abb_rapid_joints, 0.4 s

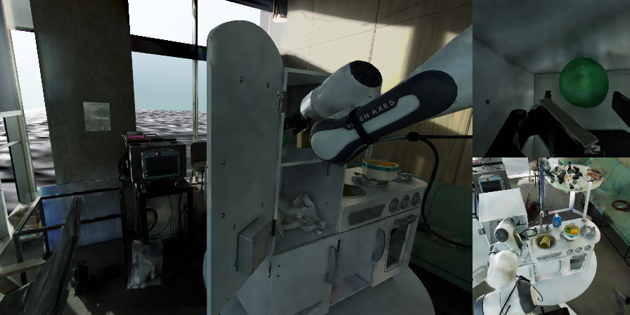R joints -49 -18 46 -130 -9 181 23, 672 9 660, 89 -15 -44, 17 99 1, 75. Camera 60 506 743, 86 -45 -22, -46 -89 3
MoveAbsJ [-48.7,-18.0,46.3,-130.3,-9.2,181.0,22.8], vmax, fine, tool0;
g_MoveTo 74.7;

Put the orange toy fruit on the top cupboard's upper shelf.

MoveAbsJ [-31.7,-24.9,31.4,-138.7,-4.5,180.2,16.9], vmax, fine, tool0;
g_MoveTo 74.8;
